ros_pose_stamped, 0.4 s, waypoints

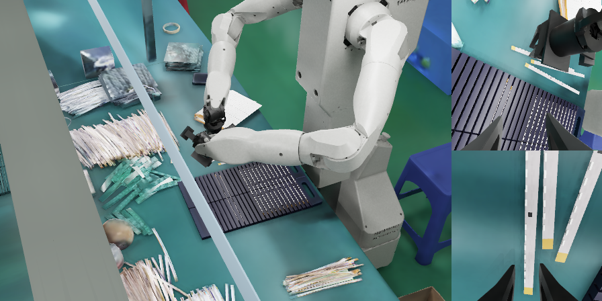R 473 -76 28, 0 0 -100, -13 99 0, 22. L 552 71 192, -29 -57 -77, -81 -29 52, 40. Camera 1083 1425 1556, -29 -67 -68, -92 40 0
right_pose: {position: {x: 0.4731, y: -0.0757, z: 0.0279}, orientation: {x: 0.064, y: -0.998, z: 0.002, w: 0.002}}
right_gripper: {position: 0.0216}
left_pose: {position: {x: 0.5520, y: 0.0707, z: 0.1921}, orientation: {x: 0.803, y: -0.490, z: 0.029, w: 0.339}}
left_gripper: {position: 0.0396}

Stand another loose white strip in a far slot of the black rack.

right_pose: {position: {x: 0.4750, y: -0.0748, z: 0.0289}, orientation: {x: 0.059, y: -0.998, z: 0.000, w: 0.000}}
right_gripper: {position: 0.0220}
left_pose: {position: {x: 0.5548, y: 0.0702, z: 0.1961}, orientation: {x: 0.803, y: -0.489, z: 0.031, w: 0.340}}
left_gripper: {position: 0.0397}
